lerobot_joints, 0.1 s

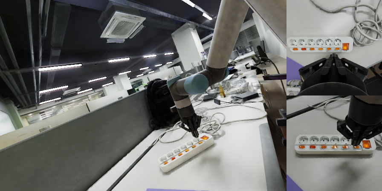R joints -208 -75 126 -141 -90 5, 465 -96 100, 0 0 -100, -54 -84 0, 1. Camera 181 413 407, 72 -69 -5, -66 -65 -38
{"j1.pos": -208.0, "j2.pos": -75.1, "j3.pos": 126.2, "j4.pos": -141.2, "j5.pos": -90.2, "j6.pos": 4.8, "grip.pos": 1}

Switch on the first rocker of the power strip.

{"j1.pos": -208.1, "j2.pos": -75.1, "j3.pos": 126.3, "j4.pos": -141.2, "j5.pos": -90.2, "j6.pos": 4.8, "grip.pos": 0}
